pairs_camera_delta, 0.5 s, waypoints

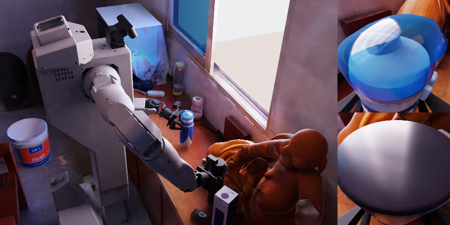R 200 281 1547, 63 8 77, 69 41 -60, 64. L 95 68 1914, 84 49 -24, -48 49 -73, 70. Camera 1293, 0 -83 -56

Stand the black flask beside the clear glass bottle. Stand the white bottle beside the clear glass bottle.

R: position x=+3 y=-7 z=-2 rotation rx=+0.8 ry=+0.5 rz=-1.3 grip=-40 | L: position x=+1 y=-8 z=+1 rotation rx=-0.1 ry=+0.6 rz=-0.8 grip=-41
